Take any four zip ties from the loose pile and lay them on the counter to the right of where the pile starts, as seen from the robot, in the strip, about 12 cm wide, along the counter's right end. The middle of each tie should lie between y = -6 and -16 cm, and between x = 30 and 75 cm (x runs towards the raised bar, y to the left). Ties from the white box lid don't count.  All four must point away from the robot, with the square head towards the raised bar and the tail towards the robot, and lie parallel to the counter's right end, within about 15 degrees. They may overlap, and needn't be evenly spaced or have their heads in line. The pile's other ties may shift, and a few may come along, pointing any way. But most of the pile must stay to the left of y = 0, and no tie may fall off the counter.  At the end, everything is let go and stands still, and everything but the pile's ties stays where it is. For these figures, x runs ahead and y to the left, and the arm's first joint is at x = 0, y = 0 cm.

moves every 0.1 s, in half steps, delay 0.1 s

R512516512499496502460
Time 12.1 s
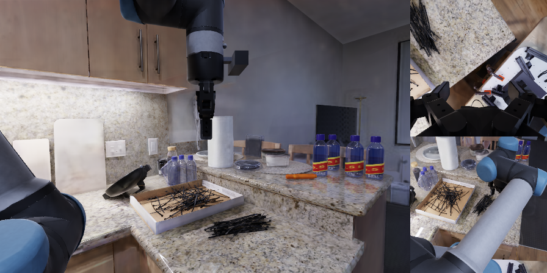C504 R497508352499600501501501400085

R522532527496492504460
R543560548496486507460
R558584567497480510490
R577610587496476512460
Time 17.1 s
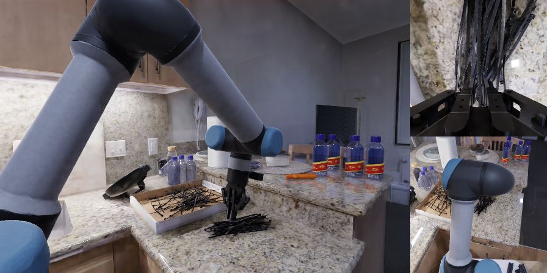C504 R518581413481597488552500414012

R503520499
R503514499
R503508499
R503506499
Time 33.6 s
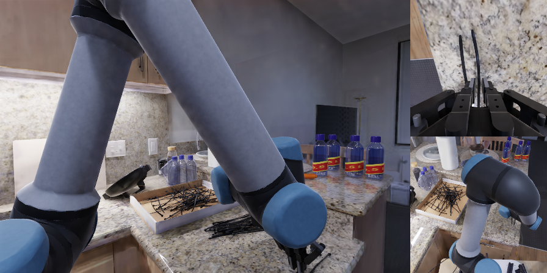C504 R551585360519597513443500582012

hold
R500480500
R500460500
R490436520
R485414539
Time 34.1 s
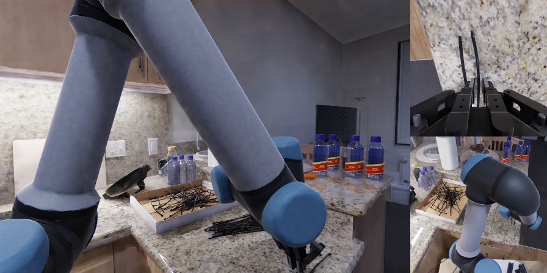C504 R550584360518598513443500582012

R465424585500504500500
R446440623
R432460656501508498500
R421474677501508498500
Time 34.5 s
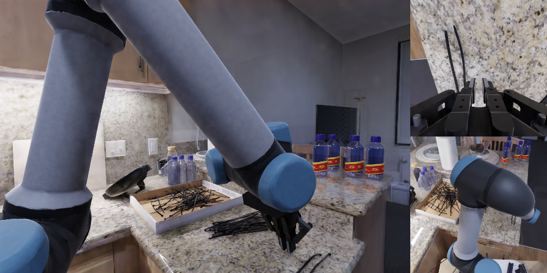C504 R546577369518598512444500583012

R416482688501508498500
R410490694501508498500
R410494694500508500500
R409496694500508500500
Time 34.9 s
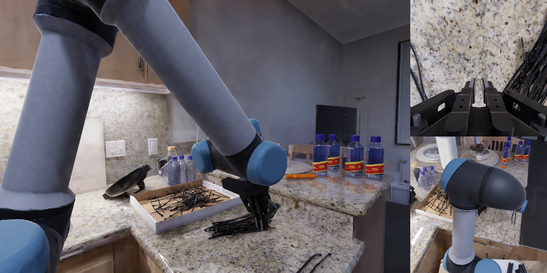C504 R536575390519598512446500584012

R417500677500508500500
R425504661500506500500
R443516624
R460528590
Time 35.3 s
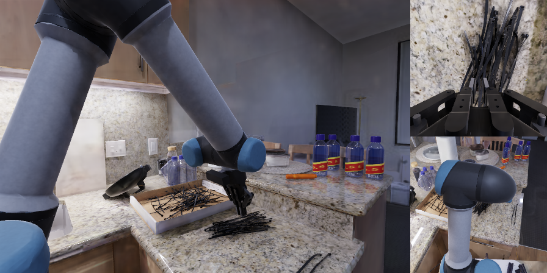C504 R526575412519598511449500586012

R475524555
R487518531
R494508517
R500502509
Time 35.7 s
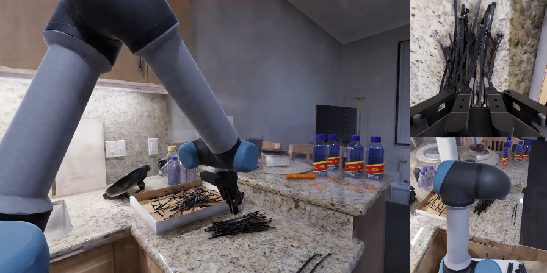C504 R522578420519598511450500586012

R502498505
R503496504
R503496504
hold
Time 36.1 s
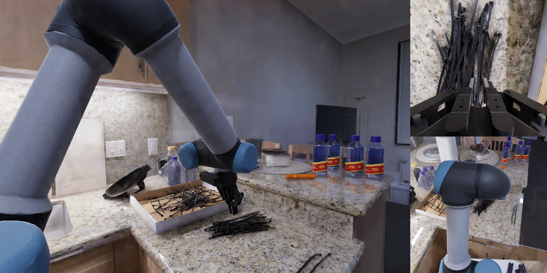C504 R522579421519598511450500586012

hold
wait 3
R501510498500504500500
R503516499
R505526498500506500500
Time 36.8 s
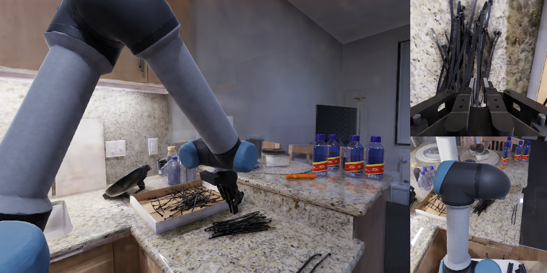C504 R522578421519598511450500587012

R505532498500508500500
R504536497500506500500
R501536498
R501532498
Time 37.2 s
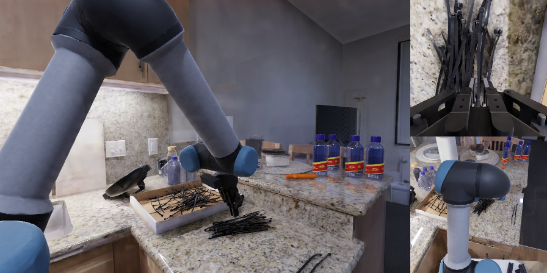C504 R523581421520597511452500588012

R499526497
R499520497
R499514497
R499510497
